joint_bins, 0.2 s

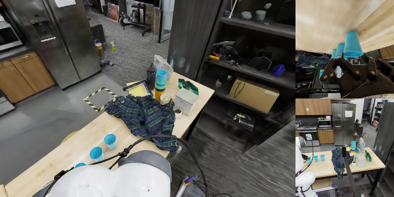R joints -2 16 24 -127 -71 123 133, 562 68 99, 35 -62 -70, 87 49 1, 73. Camera 142 37 904, 40 -56 -73, -80 -59 1

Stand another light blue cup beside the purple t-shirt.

128 128 128 128 128 128 128 181
